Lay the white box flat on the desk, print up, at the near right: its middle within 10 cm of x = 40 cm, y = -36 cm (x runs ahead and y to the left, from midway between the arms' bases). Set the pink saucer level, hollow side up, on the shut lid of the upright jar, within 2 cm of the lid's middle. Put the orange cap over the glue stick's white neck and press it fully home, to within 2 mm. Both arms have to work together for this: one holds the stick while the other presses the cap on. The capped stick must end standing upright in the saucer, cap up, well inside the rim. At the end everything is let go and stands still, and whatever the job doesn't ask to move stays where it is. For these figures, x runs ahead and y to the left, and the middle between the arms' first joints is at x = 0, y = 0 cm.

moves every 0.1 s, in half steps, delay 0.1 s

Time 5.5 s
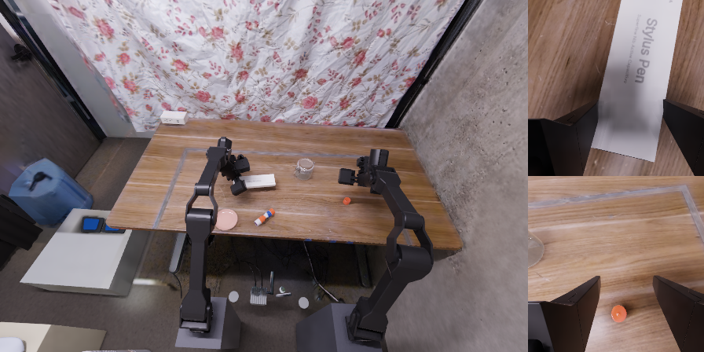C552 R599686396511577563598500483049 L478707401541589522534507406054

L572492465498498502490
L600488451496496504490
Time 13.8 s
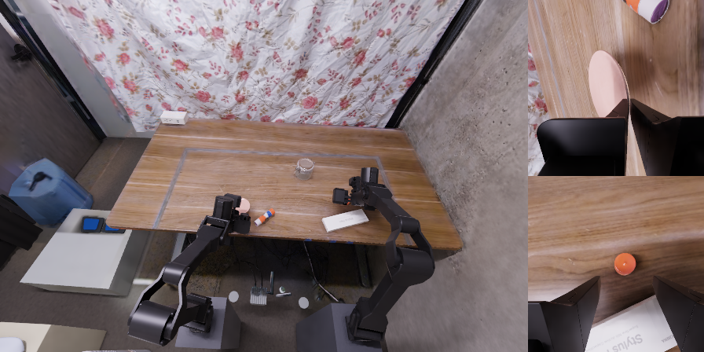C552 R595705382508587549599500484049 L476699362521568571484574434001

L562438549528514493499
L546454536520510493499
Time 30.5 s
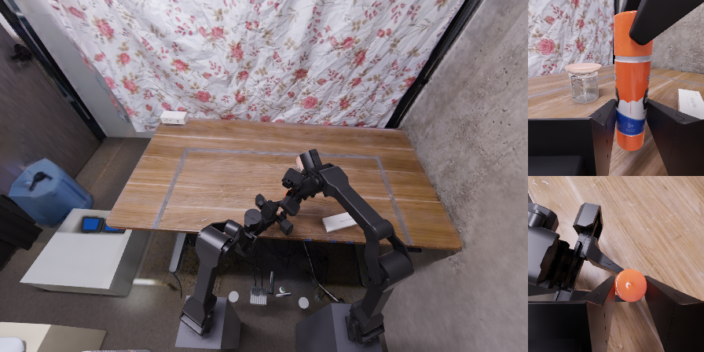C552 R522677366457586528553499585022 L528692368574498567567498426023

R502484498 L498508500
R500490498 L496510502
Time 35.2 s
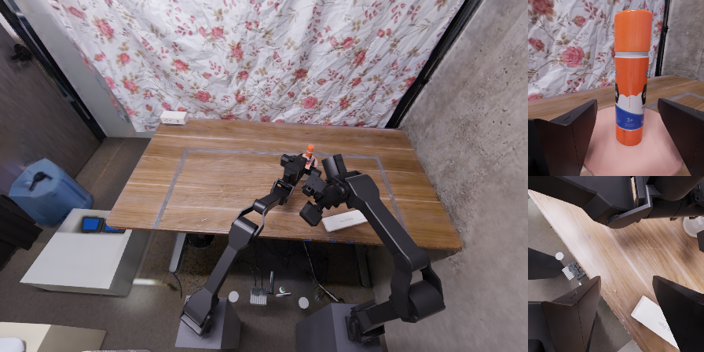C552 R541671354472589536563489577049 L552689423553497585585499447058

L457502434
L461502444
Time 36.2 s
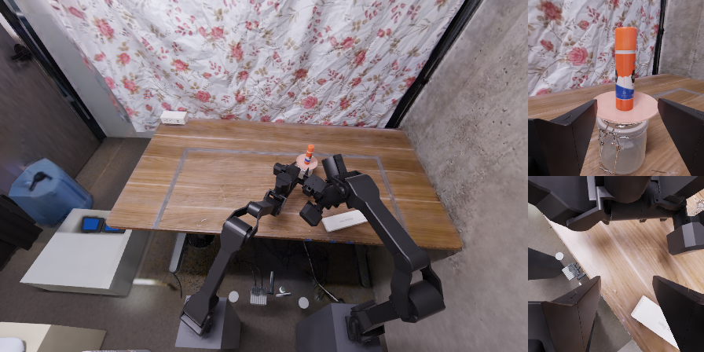C552 R541671354472589536563489577049 L545688413553497585585499447058

hold
hold
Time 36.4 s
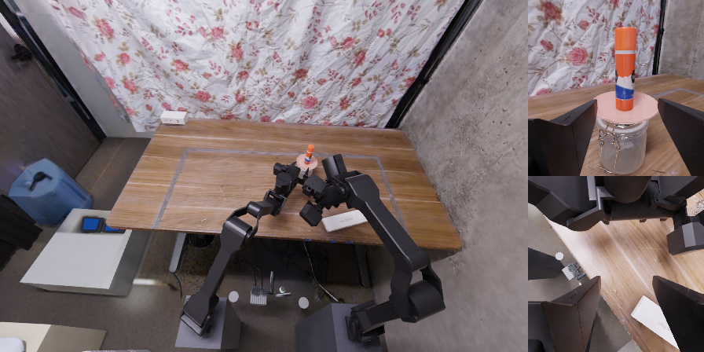C552 R541671354472589536563489577049 L545689413553497585585499447058

hold
hold
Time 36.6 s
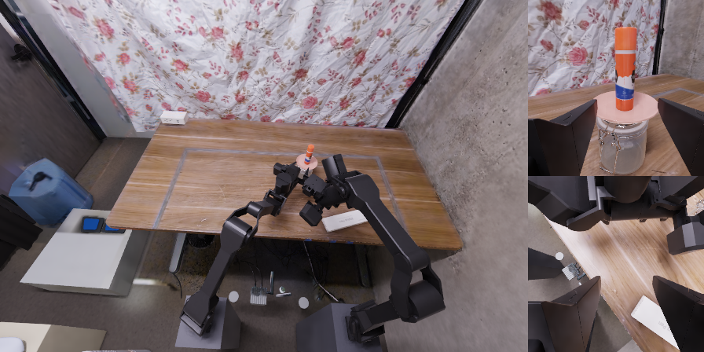C552 R541671354472589536563489577049 L545689413553497585585499447058

hold
hold
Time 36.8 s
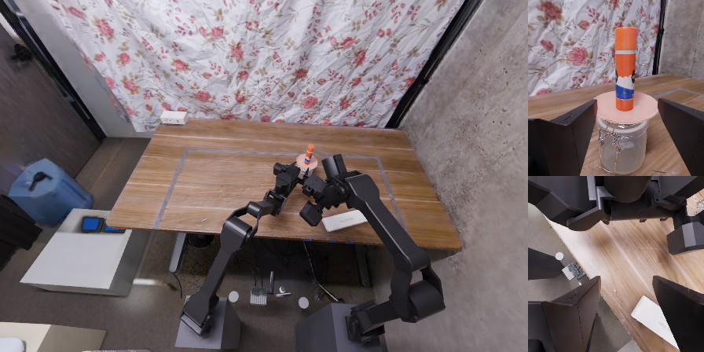C552 R541671354472589536563489577049 L545688413553497585585499447058

hold
hold
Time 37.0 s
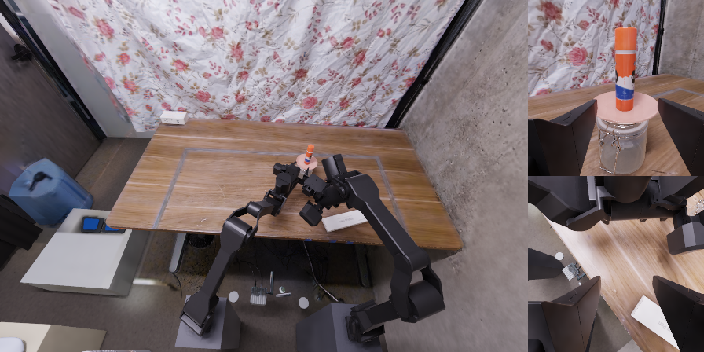C552 R541671354472589536563489577049 L545688413553497585585499447058

done
